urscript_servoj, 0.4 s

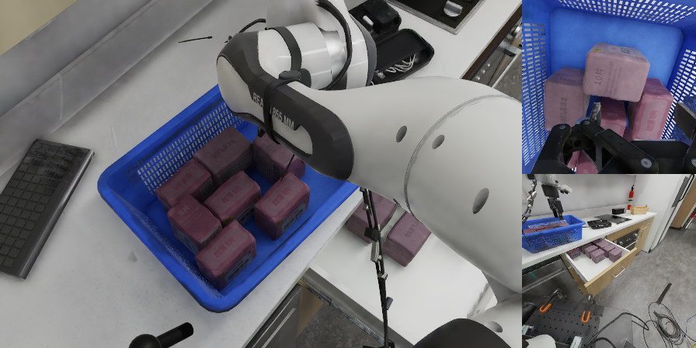R joints -4 21 24 -97 -2 115 -126, 604 208 144, -8 8 -99, -57 -82 -2, 81. Camera 146 204 851, 49 5 -87, 3 -100 -4
servoj([-0.0681, 0.3710, 0.4179, -1.7014, -0.0346, 2.0052, -2.1924])
rq_move(0)

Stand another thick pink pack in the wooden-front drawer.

servoj([0.1650, 0.6035, 0.3835, -1.4328, -0.2055, 2.0027, -1.8113])
